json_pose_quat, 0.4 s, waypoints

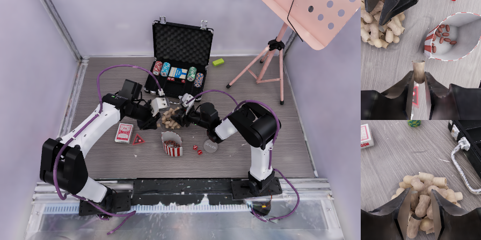R 352 -4 71, 56 81 -19, 82 -57 -2, 29. L 270 81 146, 5 -66 -75, -99 -14 6, 16. Camera -154 18 955, 47 -4 -88, -10 -99 0
{"right": {"position": [0.352, -0.004, 0.071], "rotation": [0.302, -0.687, -0.350, -0.560], "gripper": 0.029}, "left": {"position": [0.270, 0.081, 0.146], "rotation": [0.254, 0.714, -0.604, 0.249], "gripper": 0.016}}

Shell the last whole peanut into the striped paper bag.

{"right": {"position": [0.355, -0.022, 0.115], "rotation": [0.302, -0.674, -0.349, -0.577], "gripper": 0.038}, "left": {"position": [0.342, 0.054, 0.125], "rotation": [0.228, 0.744, -0.564, 0.277], "gripper": 0.013}}
